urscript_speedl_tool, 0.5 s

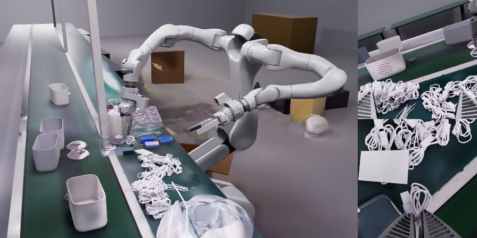R -256 701 1678, -11 98 -18, -33 -21 -92, 10. L 70 619 1537, -87 36 -33, -23 30 93, 119. Camera 819, 0 34 94, 100 0 0

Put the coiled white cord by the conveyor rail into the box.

speedl(in_tool([-0.066, -0.081, 0.005, 0.10, -0.05, -0.71]), a=5) # right
rq_move(255) # right
speedl(in_tool([0.000, 0.000, 0.000, 0.00, 0.00, 0.00]), a=5) # left
rq_move(2) # left
